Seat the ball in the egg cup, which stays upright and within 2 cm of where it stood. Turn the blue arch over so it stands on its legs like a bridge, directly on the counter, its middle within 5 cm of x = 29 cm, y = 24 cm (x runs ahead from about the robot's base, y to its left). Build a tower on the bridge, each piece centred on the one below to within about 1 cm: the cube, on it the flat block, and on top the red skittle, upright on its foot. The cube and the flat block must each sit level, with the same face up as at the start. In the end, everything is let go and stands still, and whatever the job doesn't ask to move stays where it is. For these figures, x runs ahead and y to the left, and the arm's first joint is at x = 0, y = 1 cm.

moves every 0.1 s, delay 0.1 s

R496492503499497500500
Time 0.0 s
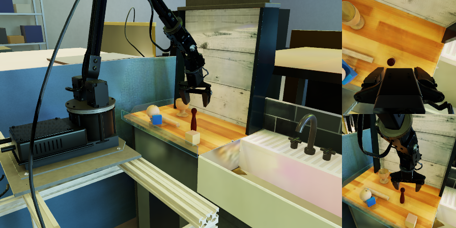C519 R517558447519595526414503552056

R493482505499495500500
R486485510497489500500
R480491513495484499500
R475497514493482500500
R473498516493481501500
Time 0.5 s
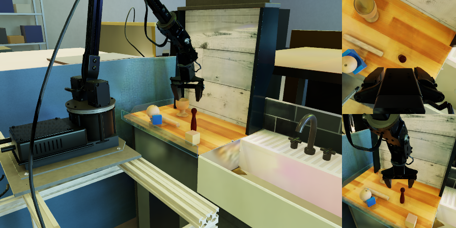C519 R509555450512597520406504534056

R473501515493481502500
R472506514491481503500
R472504514491481503500
R472502515492480502500
R473500515493480501500
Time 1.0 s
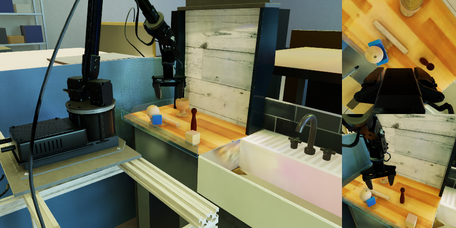C519 R495556457503600509400503504056

R475501513493482501500
R484500510496488501500
R488504507496490501500
R489505506496491501500
R489506506496492501500
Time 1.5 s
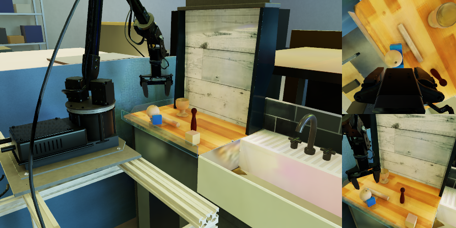C519 R486557461500600501401500484056

R491504505497492501500
R496503503499495500500
R499504502
R501506502
R501508502501498499500
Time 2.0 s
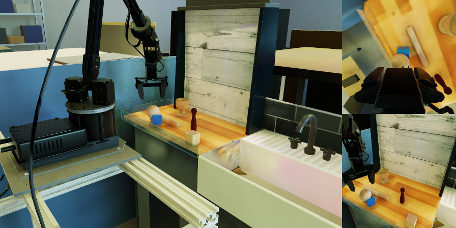C519 R484559462499600499402499478056

R501507503
R500507502
R501505501
R501502501
hold
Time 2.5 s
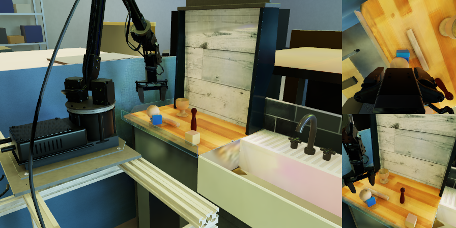C519 R484561463500600500402500478056

hold
R500511497
R500521494499499500500
R501526493
R504526495
R503518497
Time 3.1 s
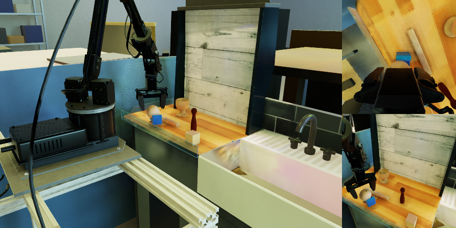C519 R484569463501600501403501476056

R501512497
R502506498500501500460
R501502498500501500460
R501501498499500500460
R502501497499500500460
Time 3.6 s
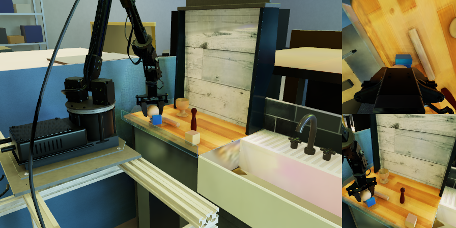C519 R484572463501600500403501476040

R502501498500500500460
R501501498499500501460
R502487501500500500490
R503473504501500500490
R509462512503498499490
R515457518505495497490
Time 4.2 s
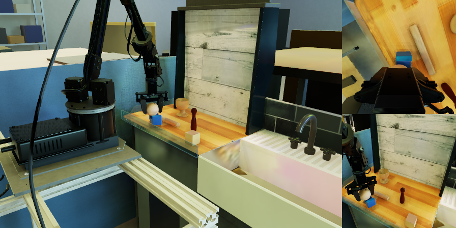C519 R484566463499600498403499475040

R523471525506492496490
R527487528505490497490
R525495525503491498490
R524498523502491498490
R526493526504490497490
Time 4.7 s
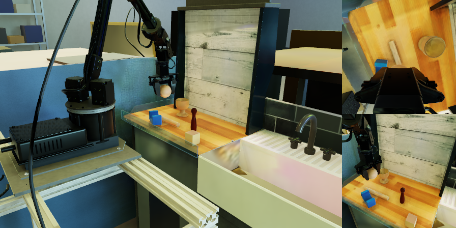C519 R496558475504600506409506459040

R525492526505491497490
R516495515502496498490
R513499513502496499490
R512499515503494499490
R512499514503496500490
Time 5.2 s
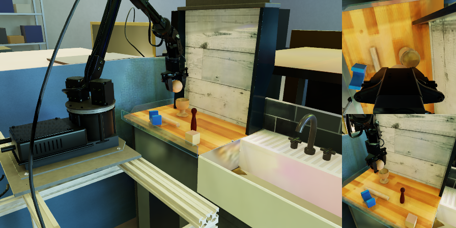C519 R504556485507599512415512449040

R511498511502497500490
R508498510502497500490
R505499508
R503501506
R502503504502499500490
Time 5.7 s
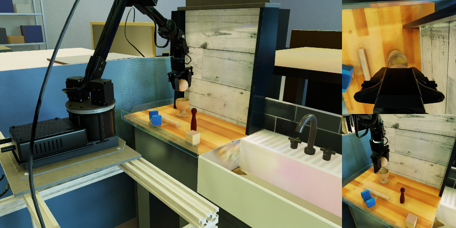C519 R508557488508599514417514446040

R501504504
R502505505503500500490
R501505504
R501502502
R501499502
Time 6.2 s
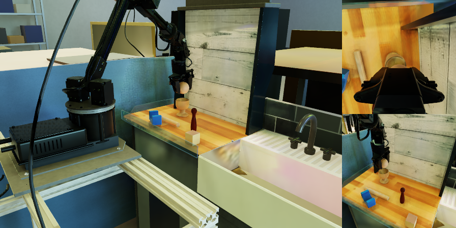C519 R509559489508598515418515446040

R500498502
R500498502
R499498502
hold
hold
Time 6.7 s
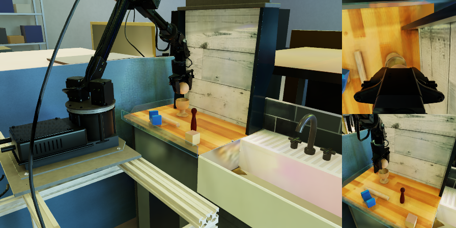C519 R508559489508599515417515446040

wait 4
R497507499
R494515499499500500490
R494516499
R496517498497500500490
R499512498
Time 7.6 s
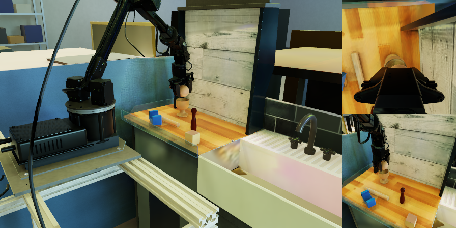C519 R509563490508598516417516446040

R498507500
R498503500499499500516
R498503499499499500516
R498502500500500500514
R498502500
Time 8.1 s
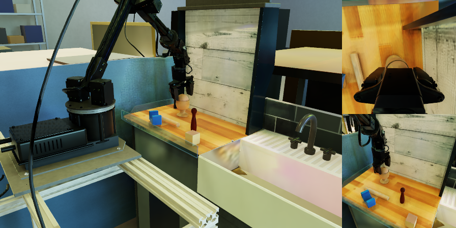C519 R509565490508598516417515446055

R498501499
R498502500
hold
R499485501
R501471502500500499500
R497464498498502498500
R493461495496504497500
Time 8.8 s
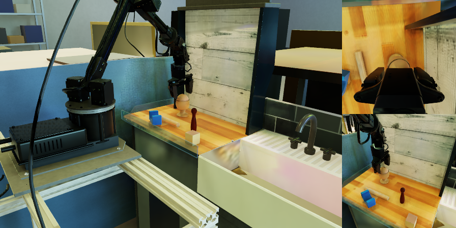C519 R508559489508599513417513446055

R485481486489507498500
R479500479485509498500
R477508478484509498500
R476507479483509498500
R477508479483509498500
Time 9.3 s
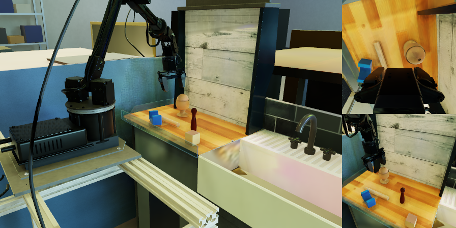C519 R499556479512598487409505458055

R477512478482508498500
R478511477482509498500
R480509480484509498500
R487505487489505498500
R491506491492504498500
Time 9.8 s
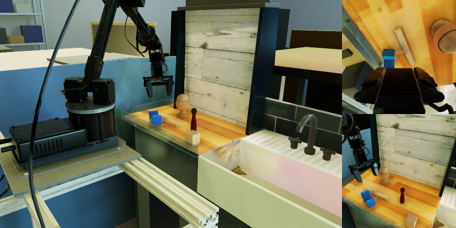C519 R489560470511591461404499471055

R491507490492504498500
R491507490492504499500
R492507491493503499500
R496504494496502499500
R498504496497501500500
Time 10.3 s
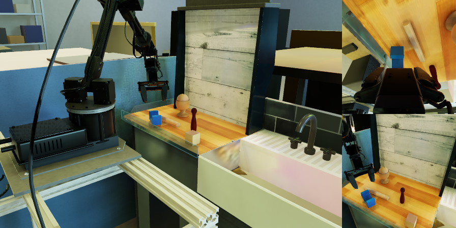C519 R485562467510587452403498477055

R499506498
R499508498
R499508498
R499507499
R499505499
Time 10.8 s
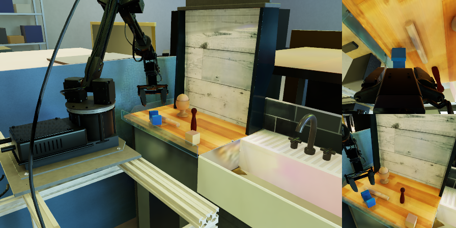C519 R485565466510586450403497477055

R500502499
hold
hold
R500509503501501499500
R502516507503501498500
R503519505
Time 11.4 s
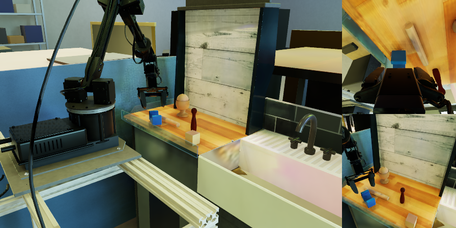C519 R485569466510586450403498478055

R504517503502501500500
R504509502501501499460
R502503500500501499460
R501500501500501499460
R502498502501501500472
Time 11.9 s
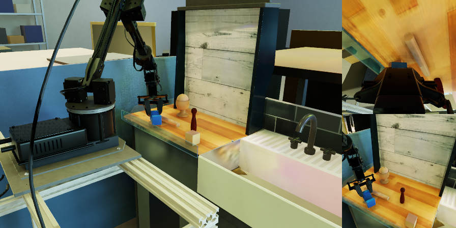C519 R485573467510587451403499478029

R502499502501500500472
R502499501500500500472
R500487498
R500475495498499501490
R498467498501498504490
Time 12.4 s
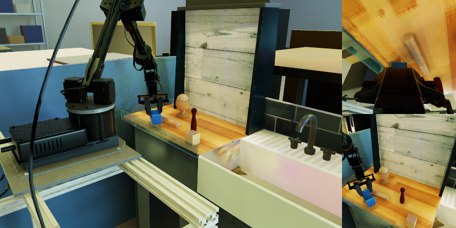C519 R485570467510586450402499479029

R496464503507497507490
R496478507512494509490
R497492509515493510490
R497499508515492511490
R498498506514493512490
